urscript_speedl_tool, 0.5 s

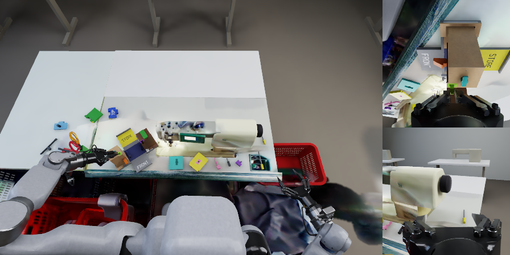R 432 982 225, -34 29 90, 94 1 35, 88. L -408 1016 344, 58 70 40, -57 0 82, 9. Camera 1171, -2 90 44, 100 2 0

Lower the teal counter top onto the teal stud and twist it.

speedl(in_tool([0.000, 0.000, 0.000, 0.00, 0.00, 0.00]), a=5) # right
rq_move(0) # right
speedl(in_tool([0.000, -0.001, -0.014, 0.00, 0.00, 0.00]), a=5) # left
rq_move(203) # left
